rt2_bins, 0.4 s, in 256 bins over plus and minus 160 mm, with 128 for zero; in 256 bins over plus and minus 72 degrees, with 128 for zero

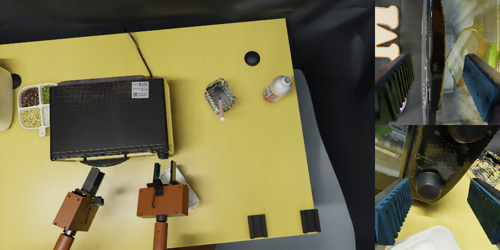R 416 10 93, 93 16 -33, 30 -86 42, 50. L 355 192 202, 97 -15 -19, -21 -6 -98, 44. Camera 427 -65 1100, 14 3 -99, 20 -98 0

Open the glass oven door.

0 119 113 144 111 122 140 110 148 125 125 129 128 128 169
